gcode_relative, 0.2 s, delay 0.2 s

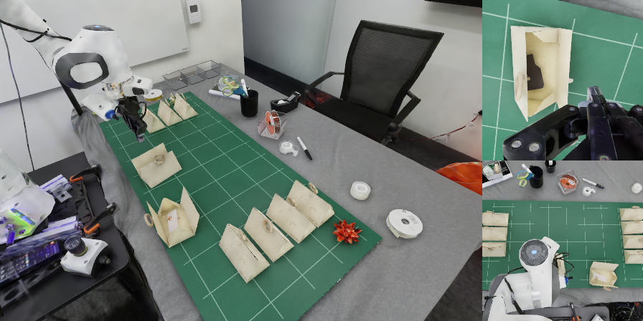R 367 41 131, -2 1 -100, -19 98 1, 0. Camera 270 -725 627, 40 62 -68, 81 -59 -5

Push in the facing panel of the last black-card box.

G91 G1 X0.3 Y0.2 Z0.4 A-0.1 B0.0 C0.2 S0.2
